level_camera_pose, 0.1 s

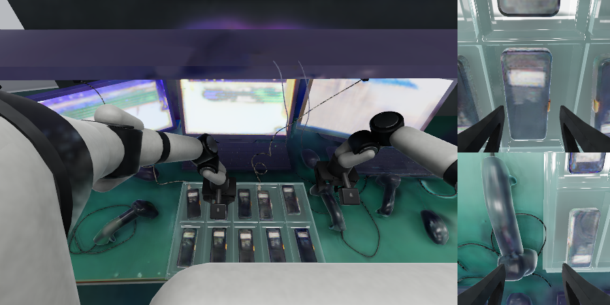R 303 571 402, 0 100 0, -100 0 1, 52. L -27 651 408, -1 100 1, -100 -1 2, 51. Base. Camera 695, 0 72 70, 100 0 0
R576643351500600500400500501052 L493663352499600501400499502051 B500500500

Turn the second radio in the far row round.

L493663353499600502400499502052
